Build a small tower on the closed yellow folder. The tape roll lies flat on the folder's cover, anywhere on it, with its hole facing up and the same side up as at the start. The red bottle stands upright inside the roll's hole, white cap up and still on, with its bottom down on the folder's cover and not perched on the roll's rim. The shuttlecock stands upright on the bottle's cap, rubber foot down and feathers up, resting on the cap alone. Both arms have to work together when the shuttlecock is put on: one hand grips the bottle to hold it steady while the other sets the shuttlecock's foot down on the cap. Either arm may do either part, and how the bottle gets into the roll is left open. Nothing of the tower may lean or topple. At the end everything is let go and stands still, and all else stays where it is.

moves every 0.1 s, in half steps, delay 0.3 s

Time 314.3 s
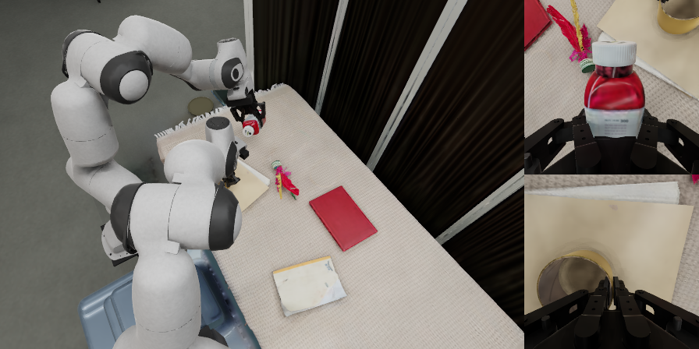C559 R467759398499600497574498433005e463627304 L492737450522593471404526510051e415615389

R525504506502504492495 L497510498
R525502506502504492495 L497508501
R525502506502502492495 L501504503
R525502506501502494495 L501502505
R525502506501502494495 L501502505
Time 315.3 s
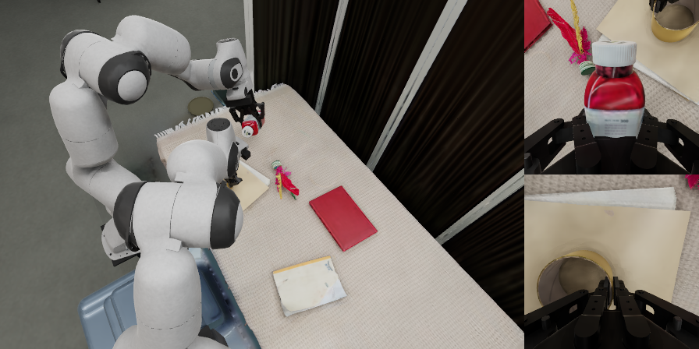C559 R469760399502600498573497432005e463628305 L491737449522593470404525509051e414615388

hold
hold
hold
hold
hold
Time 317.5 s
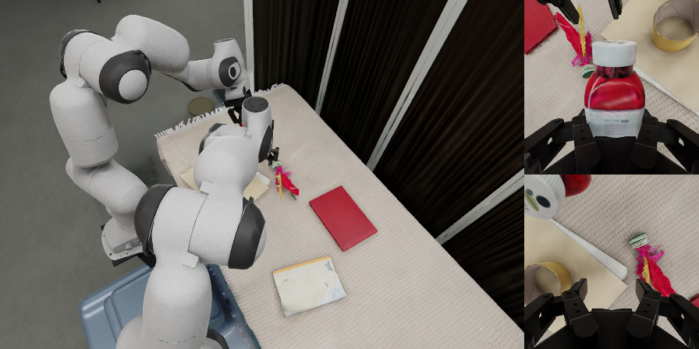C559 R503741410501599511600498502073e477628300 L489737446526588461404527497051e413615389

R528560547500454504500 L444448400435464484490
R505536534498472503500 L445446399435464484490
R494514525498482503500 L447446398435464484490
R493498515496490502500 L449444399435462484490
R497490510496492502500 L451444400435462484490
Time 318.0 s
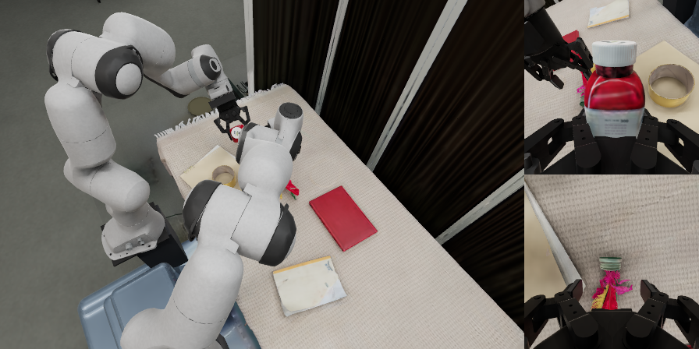C559 R517753419496599514592498539076e489640307 L478733432542566438410526466051e408614389

R500490504496494502500 L451444403436460482490
R499494502495494501500 L451442403434460481490
R499496502 L454448409439462482490
L458456416445466483490
R496502502 L475470441462474486490
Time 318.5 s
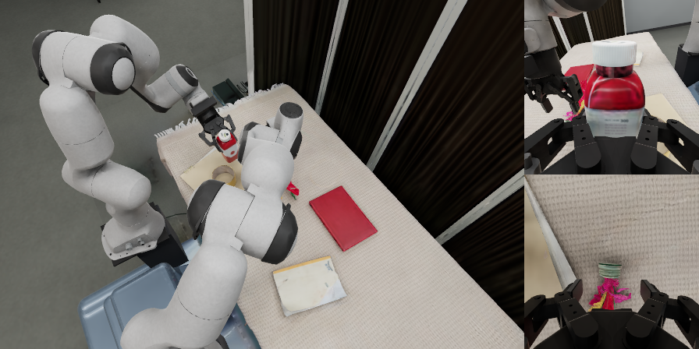C559 R517753420495599514591499542076e490643308 L468729416560536429421512440051e403613389

R496504502 L491480462476482490490
R497502501 L504488479486488489490
L509492489490492489490
L511496493493494489490
L510500495493494489490
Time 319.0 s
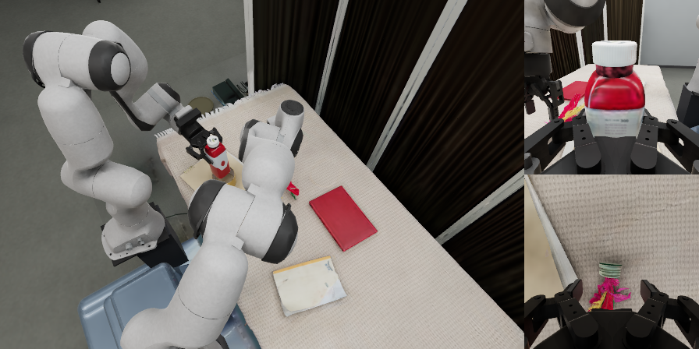C559 R516753421494599512590500543076e490643309 L461728406570520431430501429051e401613390

L509500496495494490490
L511500497496494488490
L510496499497494489490
L511492502497494489490
L511490502499496490490
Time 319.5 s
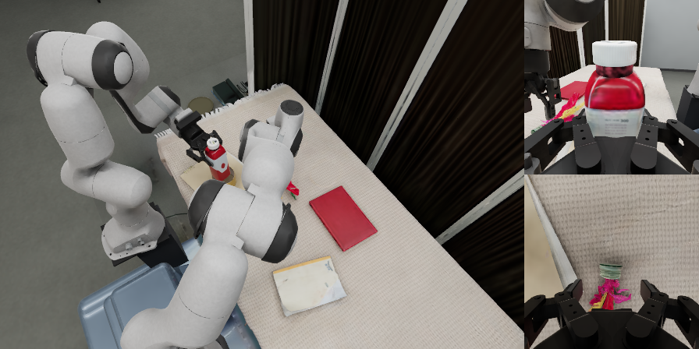C559 R516753421494599512590500543076e490643309 L461730405570518431430499428051e401614392

L511488502499496490490
L511488502499496490490
L511488502499496490490
L509488501498496492490
L507488497497496493490
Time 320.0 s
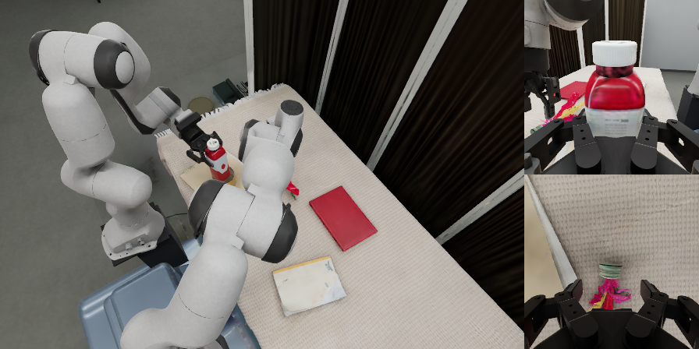C559 R516753421494599512590500543076e490643309 L462731405571518432430500428051e401614393

L503490495496498495490
L501492494
L499494495
L498496496
hold
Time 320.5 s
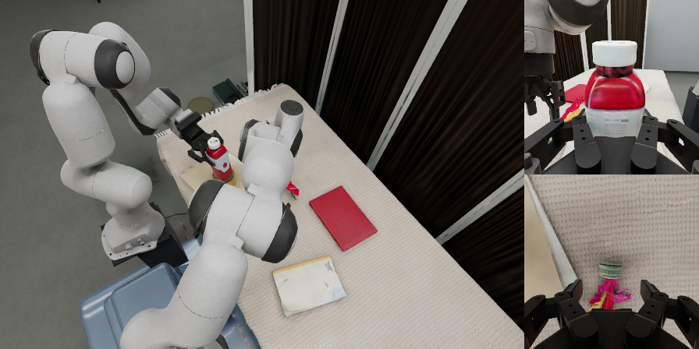C559 R516753421494599512590500543076e490643309 L463730405572515433432501427051e401615393

hold
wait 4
R495532501494510499500 L500500500
R490564505487520494500 L497502501
R489582510489518495500 L497506501
R491590518493510496500 L497510501
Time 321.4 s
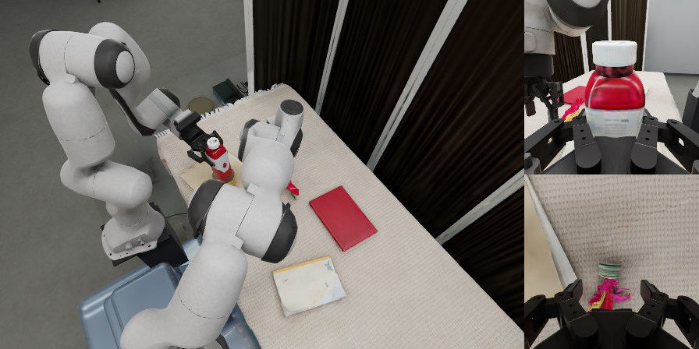C559 R517753421495599512591500542076e489644310 L463730405573514433432501427051e401615393

R501570522498504496500 L498514499
R513546524 L497518501
R519524526 L499522502
R518512525505500496500 L499526502
R514510523505500496500 L501528503
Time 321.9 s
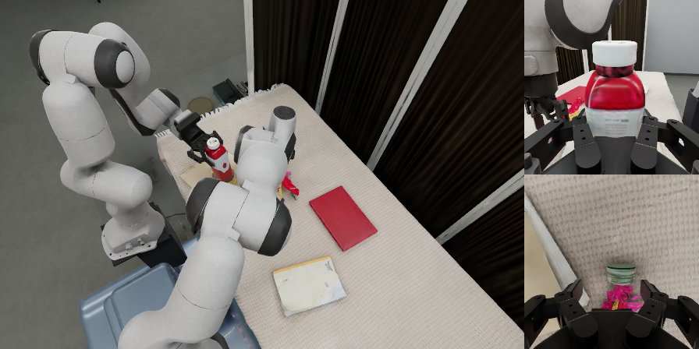C559 R513764419495600505593503536076e487648313 L463730405573514433432501427051e401615394

R513512522 L501530505
R507516519502500497460 L501534505
R505514515503500499460 L502538508
R500510512503500499460 L504544509
R498504508503500499460 L504550509504500505490
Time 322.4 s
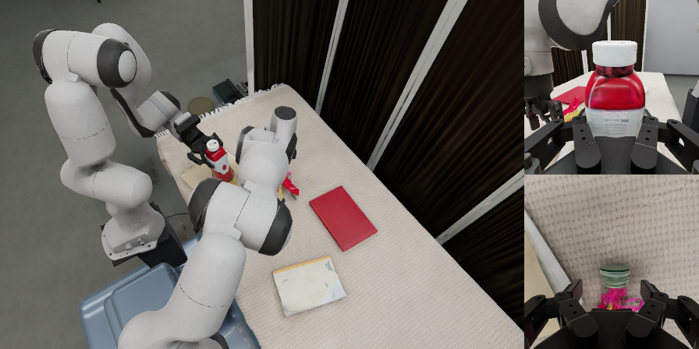C559 R515765421497600505593500536072e488650314 L462732404573513433432501427051e402616395

R499498502502500501460 L504558509504500505490
R498496499500500500460 L505564508504502505490
R499464497498506503467 L506560509
R499434495496510507473 L506556509
R496404491486532527473 L507550511
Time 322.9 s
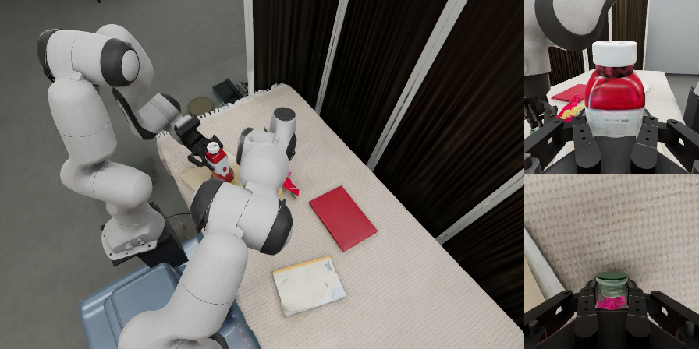C559 R515767423498600507593500536027e489652315 L462736403573513433433501426051e403617398

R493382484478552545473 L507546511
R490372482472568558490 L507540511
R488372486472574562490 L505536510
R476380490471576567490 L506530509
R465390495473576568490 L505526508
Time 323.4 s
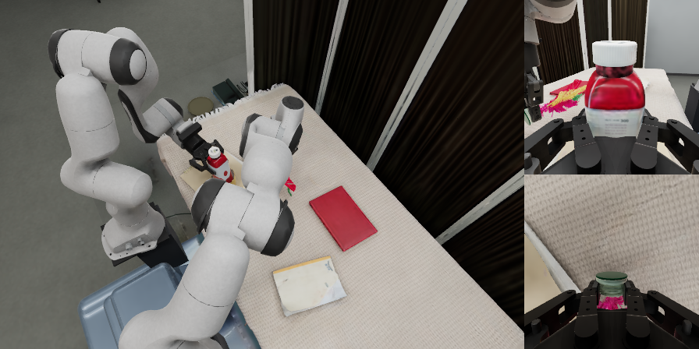C559 R515753423484599502598516513027e490652314 L462741403573513433432501426051e405621403

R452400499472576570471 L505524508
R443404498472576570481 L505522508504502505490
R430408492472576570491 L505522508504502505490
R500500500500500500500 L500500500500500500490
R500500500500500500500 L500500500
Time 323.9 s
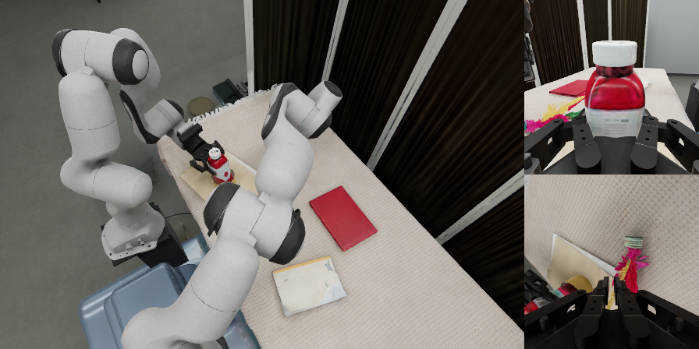C559 R512732421448586504577549460002e496653311 L463743404573513433432501426051e405622405

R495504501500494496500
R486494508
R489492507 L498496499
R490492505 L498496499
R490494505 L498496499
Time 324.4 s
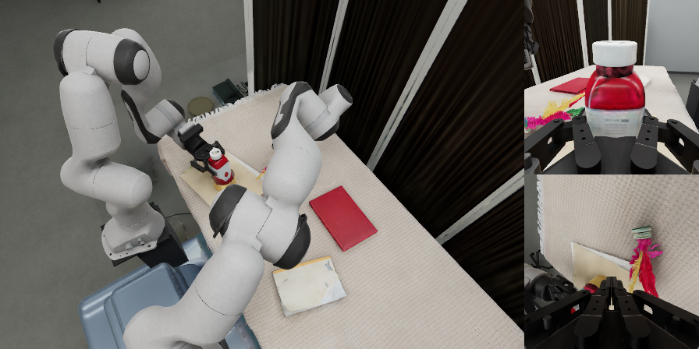C559 R511730421443582506569552450001e498653310 L463744404573514433432501426051e405622405

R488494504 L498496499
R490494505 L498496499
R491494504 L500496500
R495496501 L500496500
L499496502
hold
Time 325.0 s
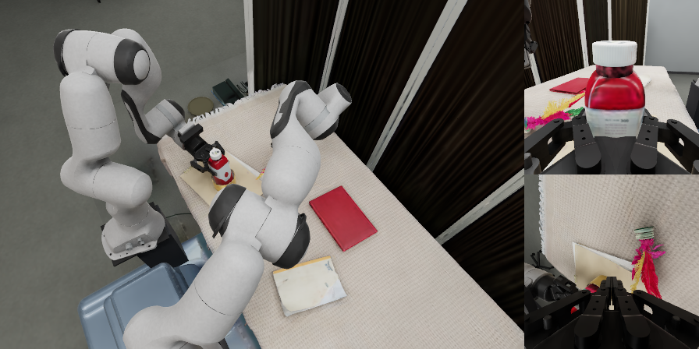C559 R510729422443582507569552450001e498653310 L463744404573514433432501426051e405622405

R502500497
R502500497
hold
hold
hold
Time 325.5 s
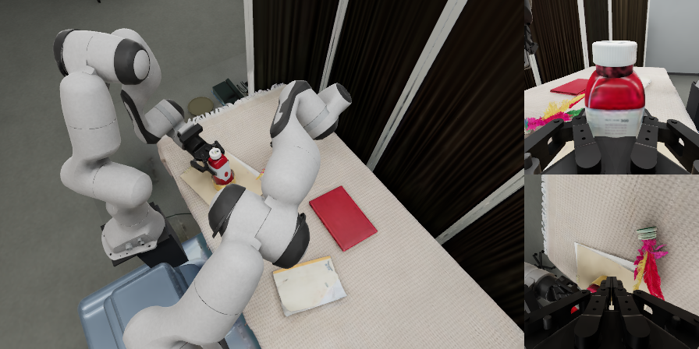C559 R510729422442581507568553450001e497653311 L463743404573513433433501426051e405622405

R504520505501494482540 L502500497503500502490
R511540513503490464540 L501502494504500505490
R518574525504482435540 L501504494504500505490
R520596533506476413540 L500506496504500505490
R515598525506476410540 L499508497504500505490
R511586513505476414540 L499512497504498505490
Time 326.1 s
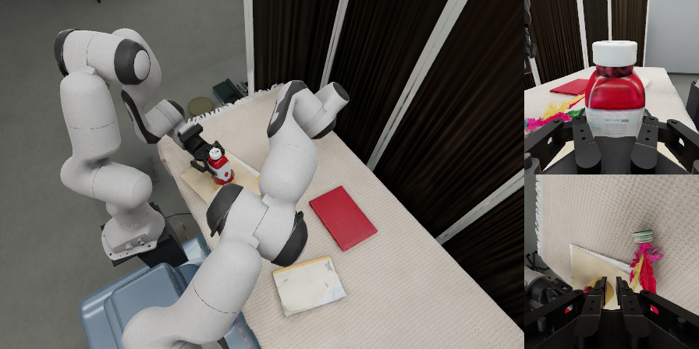C559 R512733424452588506576545453023e494653313 L463743404573513433432501427052e406622405

R513564498503484437534 L498512499504498505490
R515544486503490457525 L498514499504498505490
R519520481503496476515 L498514499504498505490
R520502479504500486506 L498514499504498505490
R516492482503502490500 L499514497504498505490
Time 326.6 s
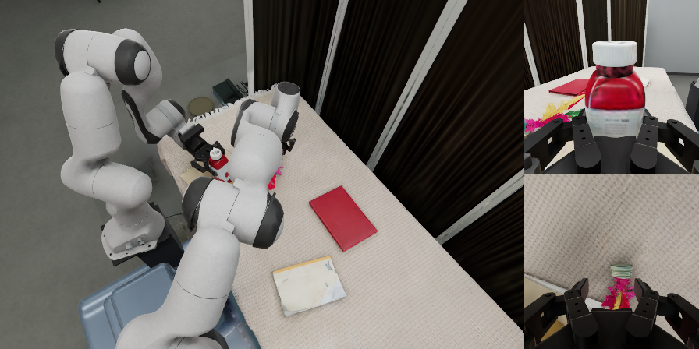C559 R512752431495600504594506466070e483653318 L463743403573513433432501427052e406622405

R508488484502502492500 L498514496504498505490
R501488487504500493500 L498510496
R501490487504500493500 L498508496
R496496484 L498506496
R494504480 L498504496
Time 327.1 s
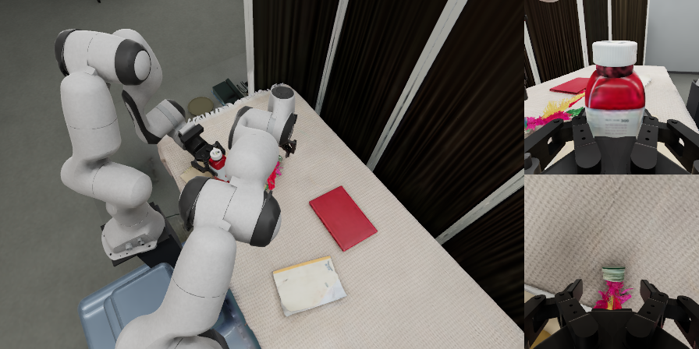C559 R515753430500600505594502466076e482651318 L463744404573514433432501426052e406622405

R493514481 L498504496
R494516487 L498504496
R496514495 L498504496
R499508502 L498504496
R501502505 L498504496
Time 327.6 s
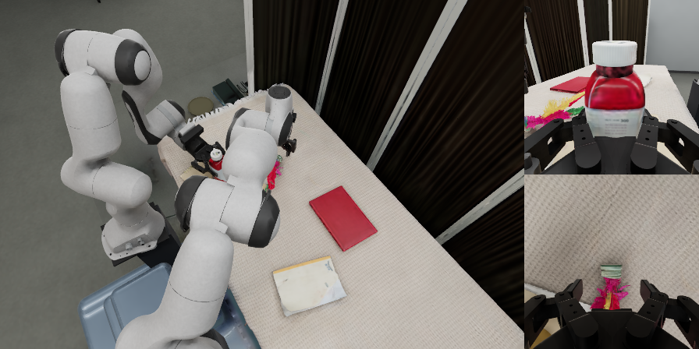C559 R514751428502600506594500466076e482648316 L463744404573515434433501426051e406622405

R502498508 L498504496
R502498508 L498504496
R503498507 L497504498
R503498507 L498504499
R501500505 L498504499
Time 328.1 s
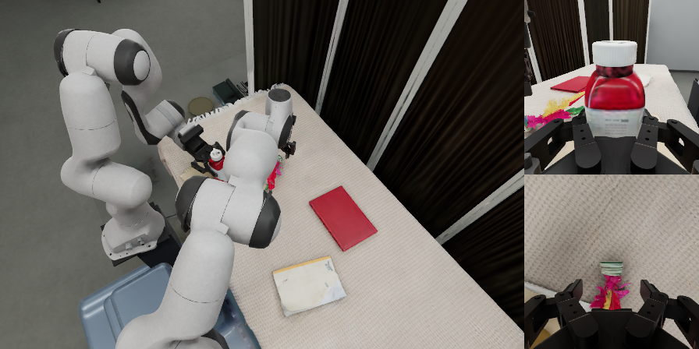C559 R514752428502600506594500466076e482648316 L463744403574516434433502426051e406622405

R501502505 L498504499
R501504503 L498504499
R501504503 L498504499
R499504502 L498504499
R499504502 L498504499
R500504500 L498504499
L498504499
L498504499
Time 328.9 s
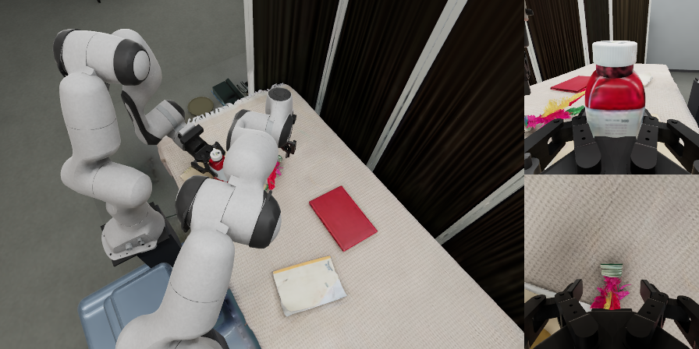C559 R514752428502600507594500466076e482648316 L463744403574516434433502426052e406622404

L498504499
L498504499
L498504499
R499534502492502502500 L498504499
R500568504484504504500 L498504499
R500586507486504503500 L498504499
R502592513492504502500 L498504499
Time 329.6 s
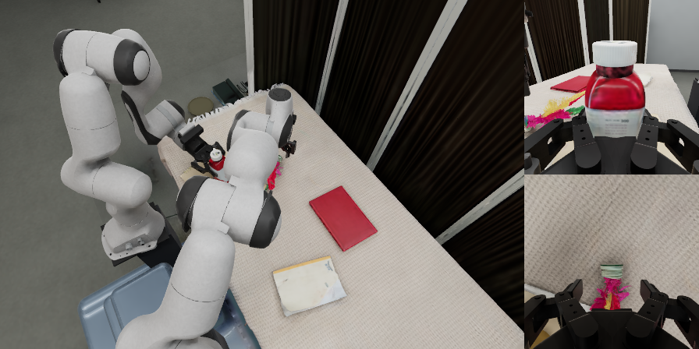C559 R514752428501600506594501466076e482651317 L463744403574516434433502426052e406622404

R502566513 L498504499
R503534511 L498504499
R503508511 L498504499
R503494511 L498504499
R501492505 L498504499
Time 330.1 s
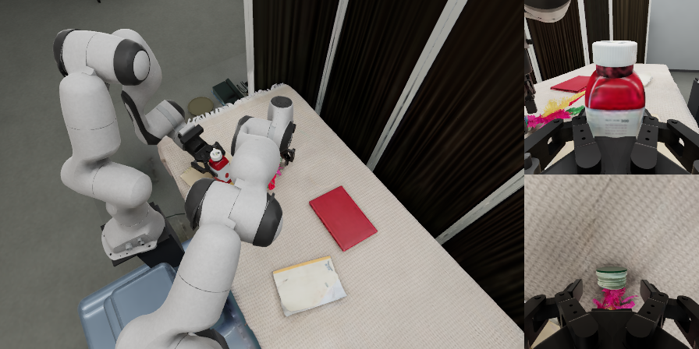C559 R514767428499600499594501465076e484659321 L463744403574516434433502426052e406622404

L498504499
R500504493498500499460 L498504499
R501508491498500499460 L498504499
R500506493500500500460 L498504499
R500506493500500500460 L498504499
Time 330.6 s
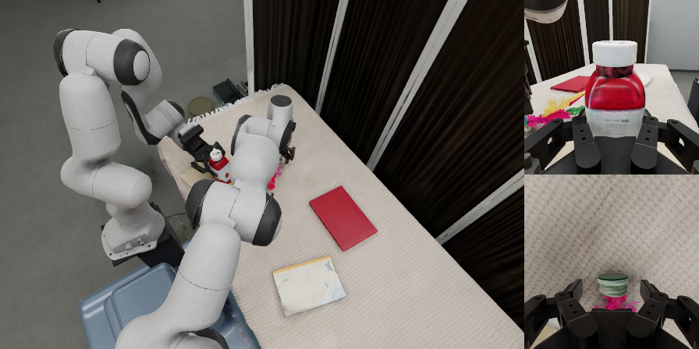C559 R514765430500600500593500464072e483661322 L463744403574516434433502426052e406622404

R499504495500500500460 L498502499
R498502496500500500460 L498504499
R497466498500504504468 L498504499
R498434499499510509470 L498504499
R495394497498532529470 L498504499
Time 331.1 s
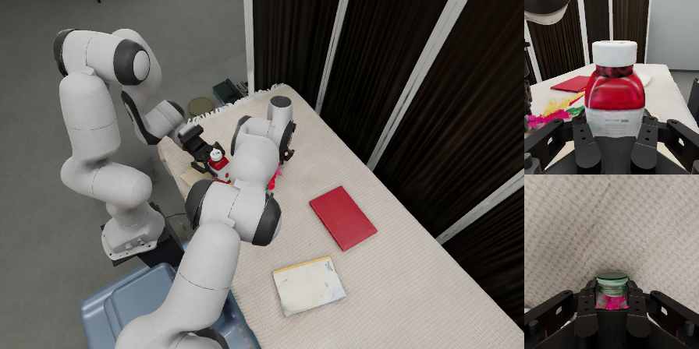C559 R515766429500600500593500464030e483660322 L463744403574516434433502426051e406622404

R492360498498552550470 L498504499
R487344499498568564490 L498504499
R487340499499574572490 L498504499
R470350496499576574490 L498504499
R452358494499576574490 L498504499
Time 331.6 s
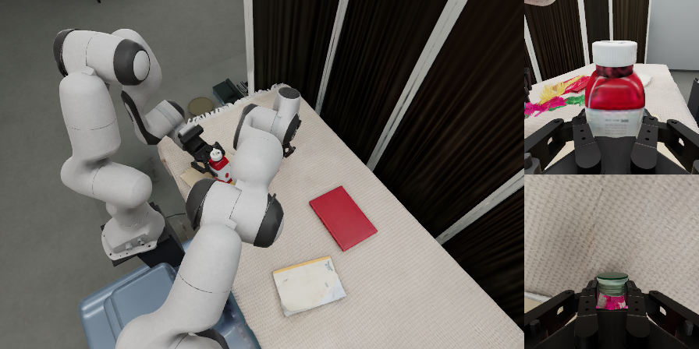C559 R514751428484599499582513444030e486657319 L463744403574516434433502426051e406622404

R429370485498576576490 L498504499
R411378474497574575490 L498502499
R392392458495574574490 L498504499
R384404448494576571490 L498504499
R376424439494578569490 L498504499
